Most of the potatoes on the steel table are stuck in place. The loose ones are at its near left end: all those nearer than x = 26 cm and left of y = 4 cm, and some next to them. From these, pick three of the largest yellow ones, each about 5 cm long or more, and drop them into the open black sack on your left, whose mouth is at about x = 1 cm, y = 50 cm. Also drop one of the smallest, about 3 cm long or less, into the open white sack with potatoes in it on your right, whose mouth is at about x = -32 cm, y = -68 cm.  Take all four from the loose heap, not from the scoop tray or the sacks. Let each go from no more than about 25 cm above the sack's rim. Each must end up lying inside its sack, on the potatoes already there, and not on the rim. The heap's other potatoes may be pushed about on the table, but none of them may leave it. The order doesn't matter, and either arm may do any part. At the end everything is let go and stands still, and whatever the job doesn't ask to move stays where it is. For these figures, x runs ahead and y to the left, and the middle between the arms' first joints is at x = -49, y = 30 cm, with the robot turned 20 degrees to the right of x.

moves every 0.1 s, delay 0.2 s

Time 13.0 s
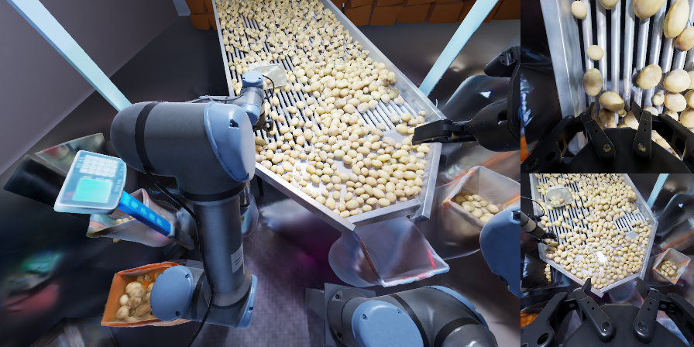C561 R593587313509588546599498485088 L492683402500600500598500520074

L499514500
L499513500
L500511499
L500507500
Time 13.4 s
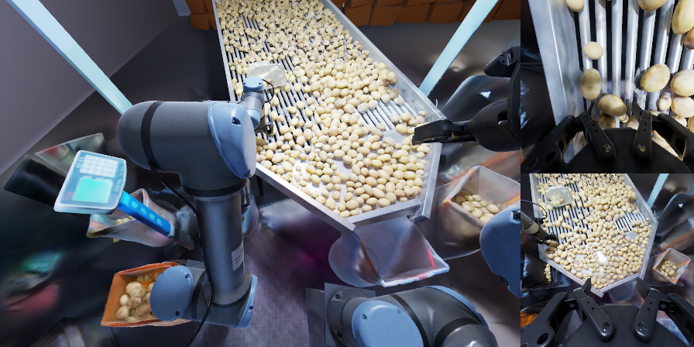C561 R593587313509588546599498485088 L492688402500600500598500520074

L500504500
L500501500500500500492
L500500500500500500493
L500499500500500500460
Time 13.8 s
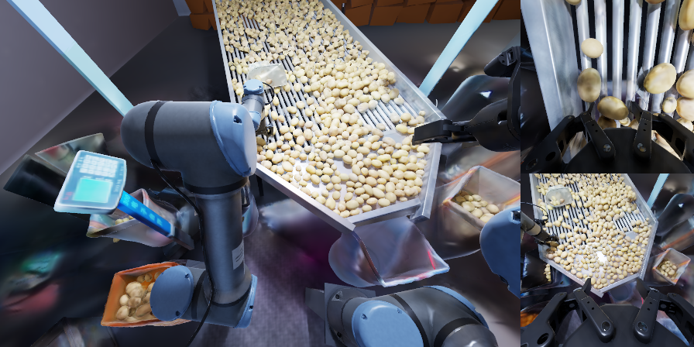C561 R593587313509588546599498485088 L492689401500600500598500520074

L499499500500500500460
L500498500500500500460
L500498500500500500460
L500490500500500500460
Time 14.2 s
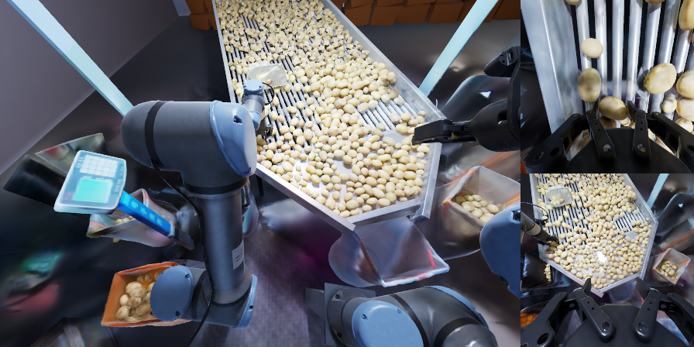C561 R593587313509588546599498485088 L492690401500600499598500520060

L500481501501500500460
L500463501
L500452501
L500456501
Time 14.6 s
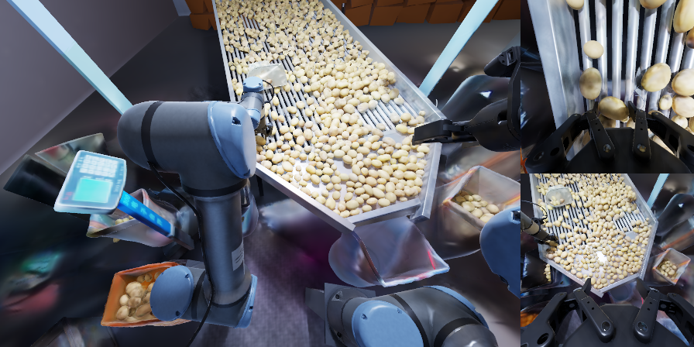C561 R593587313509588546599498485088 L492684401500600500598500520060

L500468501
L500485500
L500492500
hold
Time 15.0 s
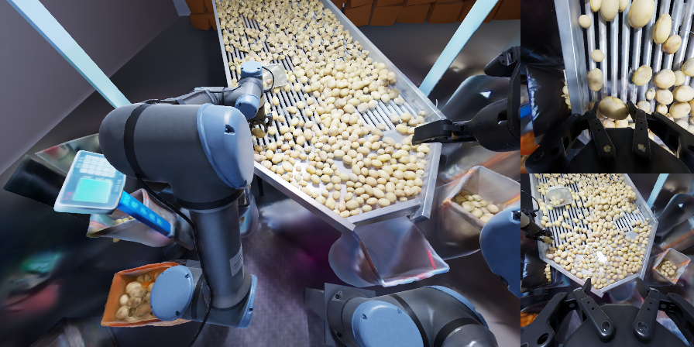C561 R593587313509588546599498485088 L492671401500600500598500520060

hold
L497493498
L494488496
L482478486
L471473478
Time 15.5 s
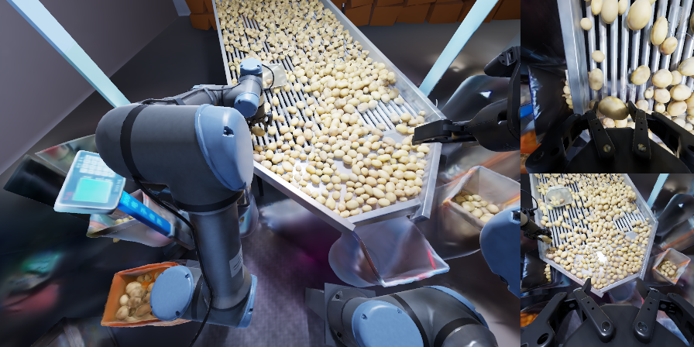C561 R593587313509588546599498485088 L491669401500600500598500520060

L454474465
L445480458
L438492452
L438500452
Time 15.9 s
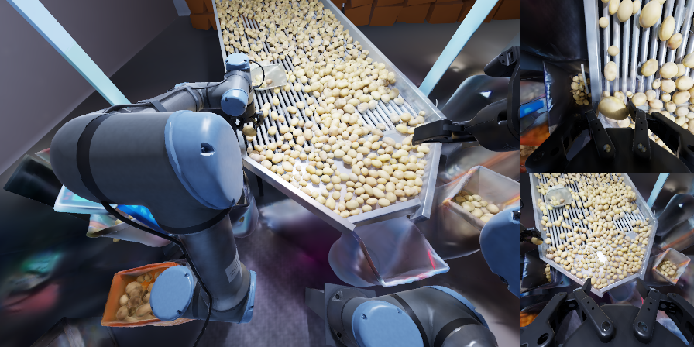C561 R593587313509588546599498485088 L476660390500600500598500520060

L439514452
L440521454
L445534457
L448542460
